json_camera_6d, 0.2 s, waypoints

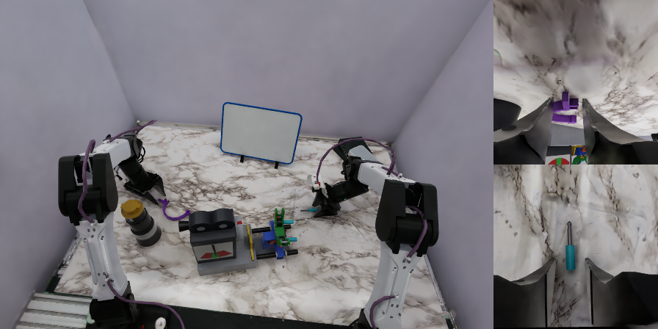R 244 156 902, -73 43 53, -1 -78 62, 36. L -318 118 913, 14 67 73, 46 -70 55, 35. Camera 810, 3 -63 -78
{"right": {"position": [0.244, 0.156, 0.902], "rotation": [-0.686, -0.449, -0.572, -0.009, -0.781, 0.624], "gripper": 0.036}, "left": {"position": [-0.318, 0.118, 0.913], "rotation": [-0.877, -0.261, 0.404, 0.461, -0.695, 0.551], "gripper": 0.035}}

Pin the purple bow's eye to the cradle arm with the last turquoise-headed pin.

{"right": {"position": [0.241, 0.158, 0.904], "rotation": [-0.686, -0.450, -0.572, -0.019, -0.775, 0.632], "gripper": 0.037}, "left": {"position": [-0.317, 0.123, 0.914], "rotation": [-0.879, -0.254, 0.403, 0.457, -0.688, 0.563], "gripper": 0.033}}
